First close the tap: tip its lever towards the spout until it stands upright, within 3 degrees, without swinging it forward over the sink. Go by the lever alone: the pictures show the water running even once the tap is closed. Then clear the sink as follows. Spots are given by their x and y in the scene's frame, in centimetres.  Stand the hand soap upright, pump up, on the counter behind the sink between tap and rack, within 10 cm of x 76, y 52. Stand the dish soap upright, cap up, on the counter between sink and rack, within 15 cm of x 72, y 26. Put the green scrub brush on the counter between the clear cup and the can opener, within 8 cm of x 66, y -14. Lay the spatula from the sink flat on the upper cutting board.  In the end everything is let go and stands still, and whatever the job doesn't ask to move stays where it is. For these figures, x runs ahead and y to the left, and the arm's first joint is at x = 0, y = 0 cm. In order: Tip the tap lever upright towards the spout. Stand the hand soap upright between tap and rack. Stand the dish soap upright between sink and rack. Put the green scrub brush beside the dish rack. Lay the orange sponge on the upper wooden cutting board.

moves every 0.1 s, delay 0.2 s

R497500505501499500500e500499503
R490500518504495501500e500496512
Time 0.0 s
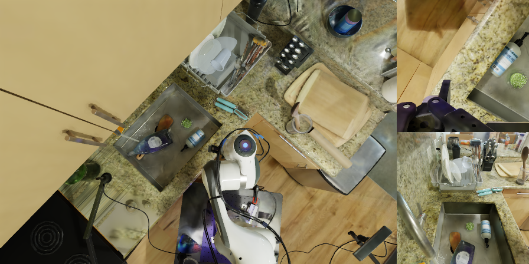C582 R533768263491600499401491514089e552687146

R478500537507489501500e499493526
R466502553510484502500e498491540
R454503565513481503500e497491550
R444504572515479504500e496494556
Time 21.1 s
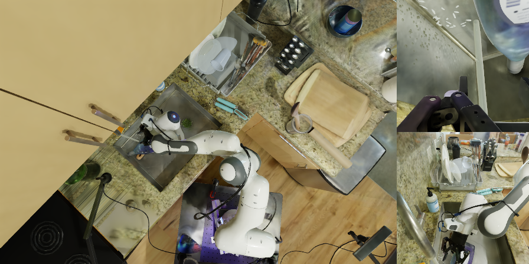C582 R418847285437574477530495405057e548745249

R495509487500495496500
R491511481499494496500
R492505492500497498500
R498505495500498498500
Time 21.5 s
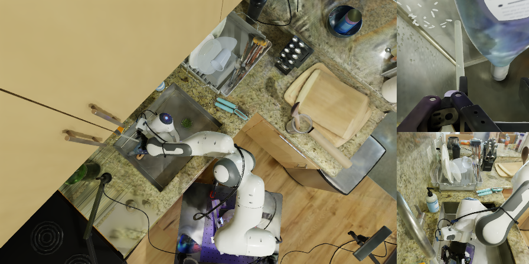C582 R414850278444577471537492407057e543745248

R499505494499497498500
R496506490499497498500
R494505494500498498500
R497505495500498498500
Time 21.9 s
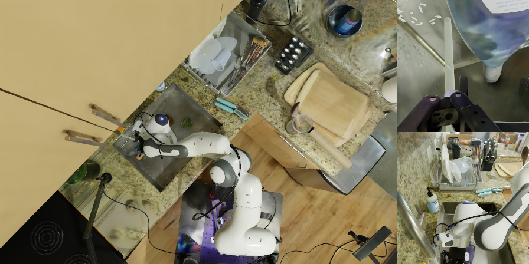C582 R413852274447579468541491409057e539746248

R498504495
R497504495500498499500
R497505495500498498500
R498504497
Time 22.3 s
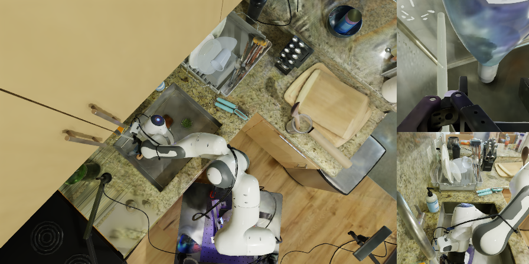C582 R411853272450580466543489411057e536746247

R499502500
R501502501
R502502501
hold
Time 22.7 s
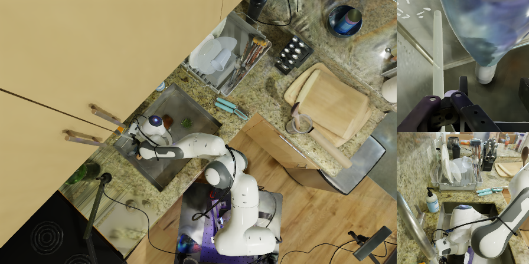C582 R410854271451580465545489411057e535746247

hold
hold
hold
hold
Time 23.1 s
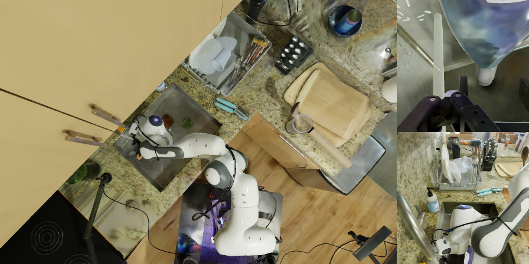C582 R411854271452580465545489411057e535747247

R493509495
R487519491500499501500
R483525490
R486522494501499500500
R490514497
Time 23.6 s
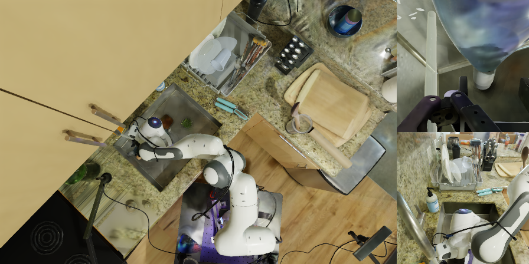C582 R408859268451580465545488412057e533750247

R494506499
R496507498
R496507498500499500500
R494508498
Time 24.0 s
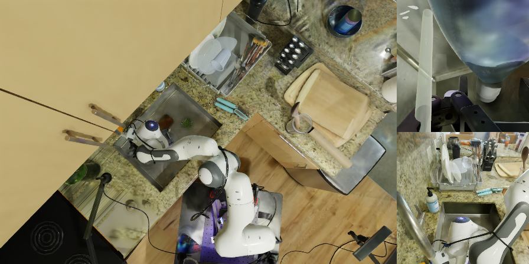C582 R404864266452580465546489412057e528754246

R494508499
R496507499
R497506499
R496506499
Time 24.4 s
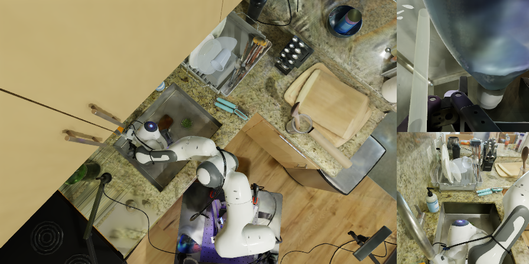C582 R402867264452580464547489412057e526757246

R496505500
R497503501
hold
hold
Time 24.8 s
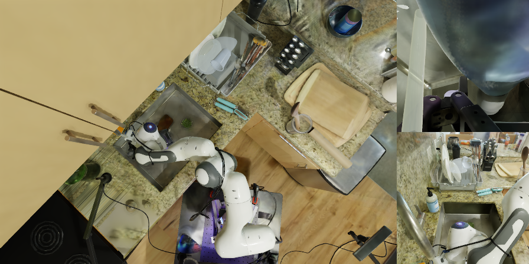C582 R401869263452580464547489412057e525758246

hold
hold
R500500500500499500460
R500500500500499500460
R500500500500500500460
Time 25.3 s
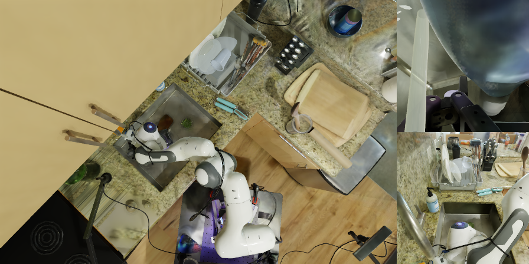C582 R401869264452580464547489412056e525758245

R500500500500500500460
R500500499500500500464
R500500499500500500472
R500500499500500500475
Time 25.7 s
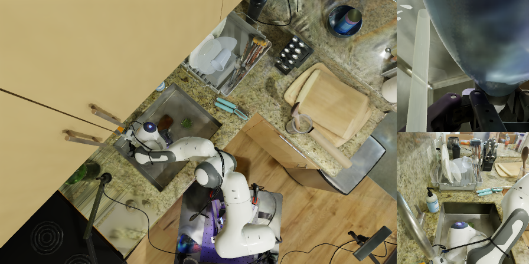C582 R401869264452580464547489413026e525758245

R500500499500500500476
R500500499500500500476
R507477503499500503476
R515454507497500505490
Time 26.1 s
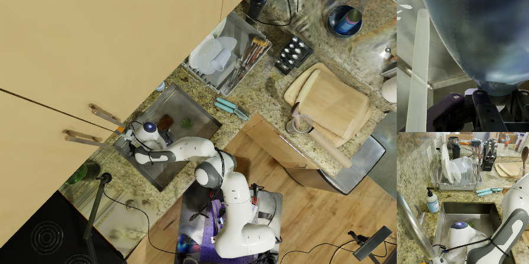C582 R401869264452580464547489413023e526757246

R525438511497500504490
R530441511498499502490
R528449510501499498490
R528452512502499496490
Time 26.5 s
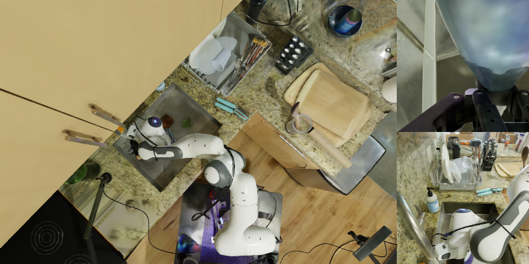C582 R407852268448577462547489413023e535748247

R533451515504500492490
R535451515504500492490
R536453515504500491490
R535453516504500491490
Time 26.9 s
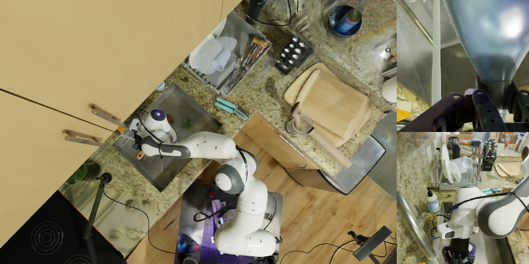C582 R419832274454582465547489413023e544731243

R536453518504502491490
R536453517505504492490
R532458515506510495490
R528463513507516498490
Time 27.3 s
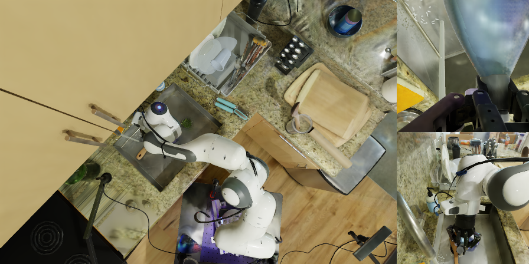C582 R434814281464589472544490411023e549715234

R521473509508519500490
R518478507507519501490
R514481506507518502490
R513481507507518503490
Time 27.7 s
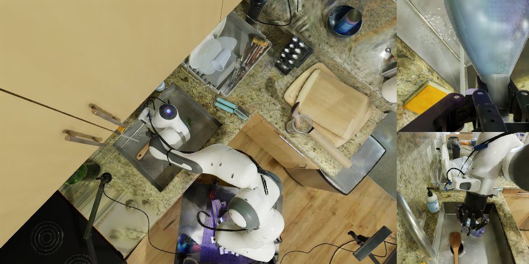C582 R444800287462592489522498403023e554701221

R512483506507519502490
R511484505507519502490
R510485505507518503490
R511485507507518503490
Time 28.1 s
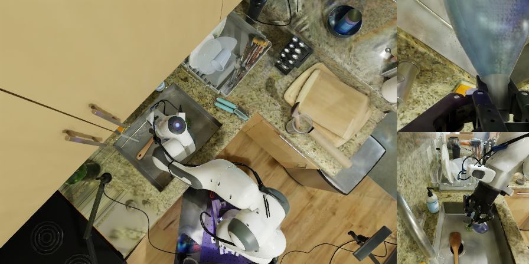C582 R449794290458590509495507400023e553692207

R513487507507518503490
R512486508508519503490
R513487508508519503490
R513487509507518502490
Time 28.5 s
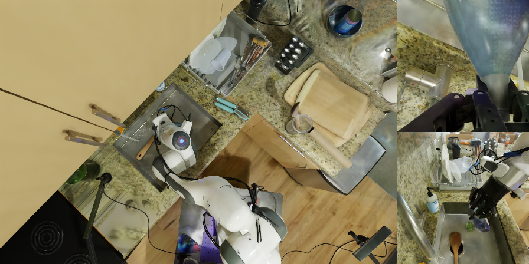C582 R454788293458586529468515407023e546687193

R514487511507518503490
R515488512508518503490
R516490512508518503490
R516490512508518502490
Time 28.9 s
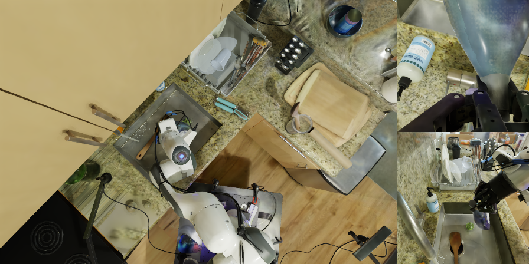C582 R460783298465581548443522421023e536686179

R516490513508518503490
R518491514508518503490
R519492515508517503490
R519491516508518502490
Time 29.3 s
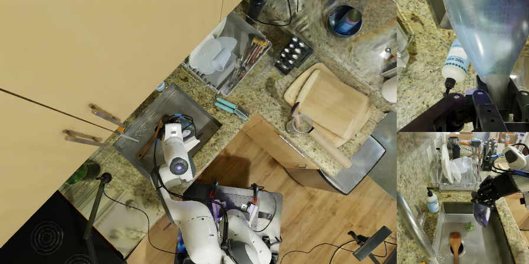C582 R467780303476573564423526442023e525689170

R518492516508518503490
R519493517509518502490
R519493518509517503490
R521493519508518503490
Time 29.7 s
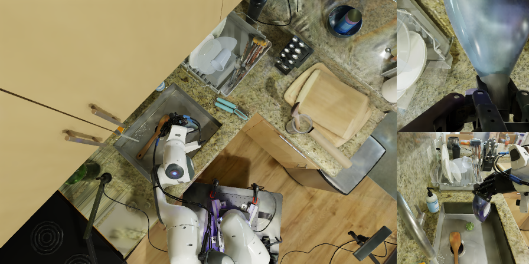C582 R476777309492565576409527467023e510698162

R520493518507518504490
R520493519507518504490
R522493520507518504490
R523494521506518504490
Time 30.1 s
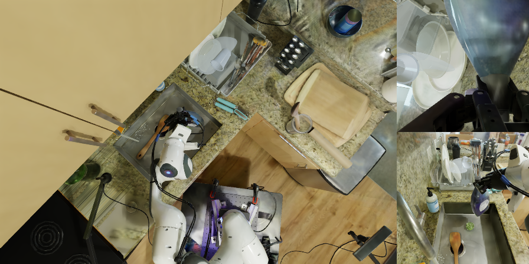C582 R485775316509556583403523495023e495712158

R523493521505518505490
R523492521505518505490
R523492520505516505490
R520494517504514505490
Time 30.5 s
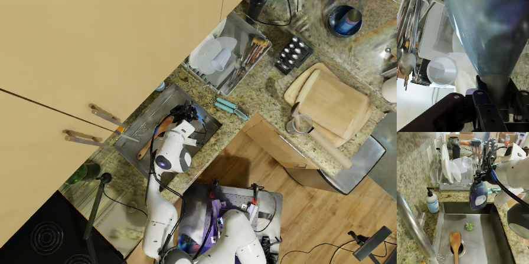C582 R496773325527550582404515523023e483728159

R515495514503511504490
R508496507501506502490
R505496507501504502490
R508498506501505503490
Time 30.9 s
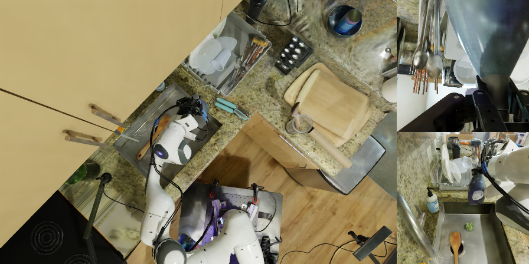C582 R503771331539548579409507541023e478738165

R509497508501506502490
R507497508501505501490
R505497506501504501490
R505497505500503501490
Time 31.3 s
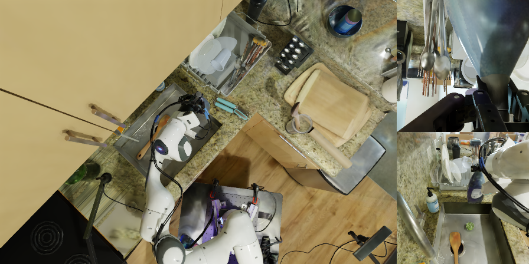C582 R506770333542549576412503547023e478740168

R506496506500504501490
R506497506501504501490
R504498504
R501499501
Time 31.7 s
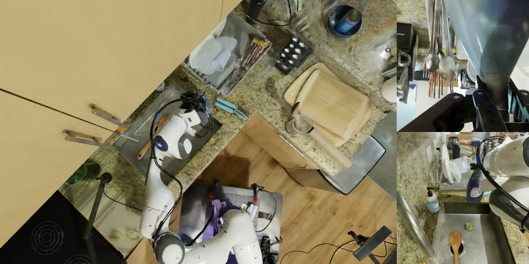C582 R509770335545550575414500551023e477741171

hold
hold
R501498501
R501498501
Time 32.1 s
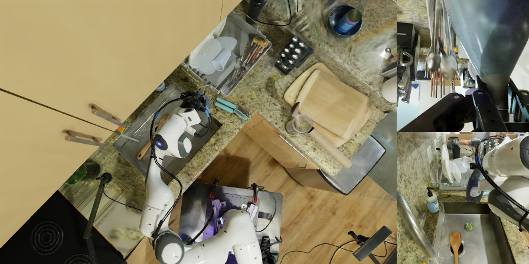C582 R509770336545549574415500552023e477742171

hold
hold
hold
hold
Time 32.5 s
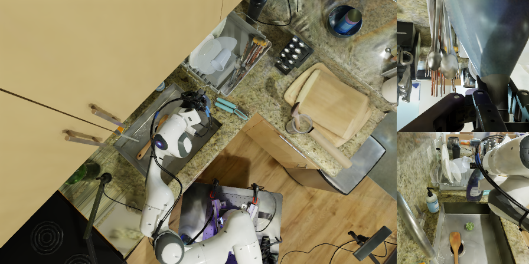C582 R509770336546549574415500552023e477742172

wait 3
R506503506
R510505510
R511505514
R505503509
R500505504
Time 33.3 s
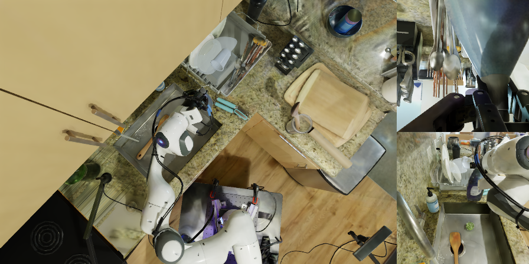C582 R512771338547549574415500553023e477742174

R500508501
R502509502
R503507503
R502506503
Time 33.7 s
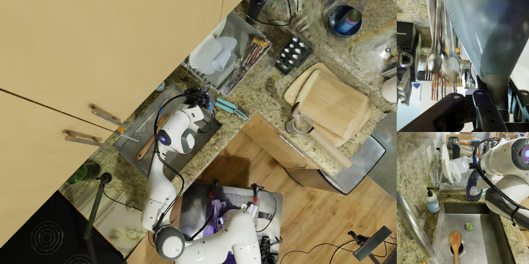C582 R513773340546549574415500553023e477742177

R501507503
R501505503
R500502502
hold
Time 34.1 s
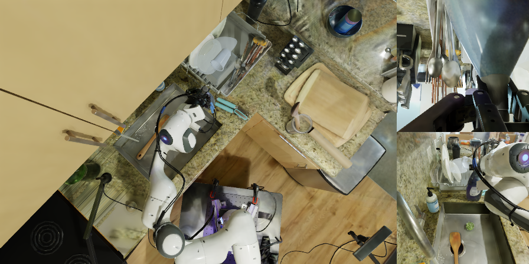C582 R514775341546549574415500553023e477743178

hold
hold
hold
hold
